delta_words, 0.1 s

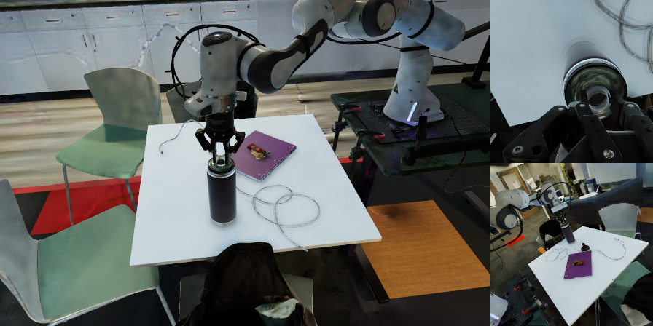R -68 622 820, -2 100 -1, 99 2 -14, 30. Camera 860, 0 61 79, 100 0 0

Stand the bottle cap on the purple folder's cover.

R left 5 up 21 away 2 cw 1 tipleft 1 close 30
